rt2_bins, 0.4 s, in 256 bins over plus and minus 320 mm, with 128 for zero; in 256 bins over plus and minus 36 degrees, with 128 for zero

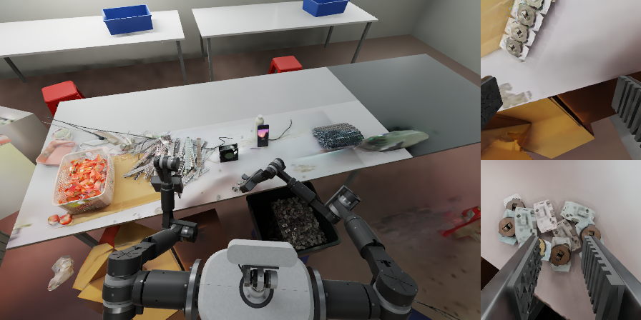R 605 43 39, 31 40 -86, 80 -60 0, 28. L 485 429 86, -2 -1 -100, -1 -100 1, 80. Camera -119 50 1163, 63 2 -78, 5 -100 2

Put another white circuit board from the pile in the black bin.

0 129 129 121 128 128 128 170 128 128 128 128 128 128 0
